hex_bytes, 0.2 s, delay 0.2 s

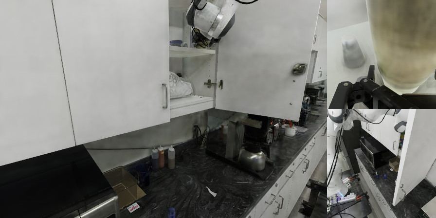R 228 -142 980, -13 40 91, 99 0 14, 88. Camera 685, -1 23 97, 100 2 0

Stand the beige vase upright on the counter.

8037F880F8057FE80D000
